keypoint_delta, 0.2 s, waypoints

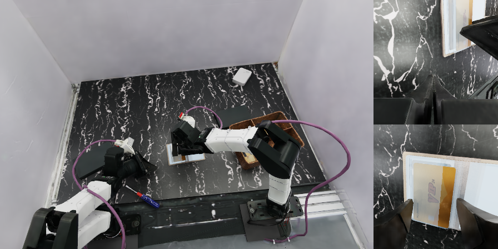R -48 861 414, -39 81 44, 92 30 25, 60. L -159 852 339, 56 58 59, 69 -72 6, 0. Camera 891, -2 84 54, 100 2 0

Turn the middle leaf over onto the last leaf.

R501500501496498500505501501 L500502498500502498500502498
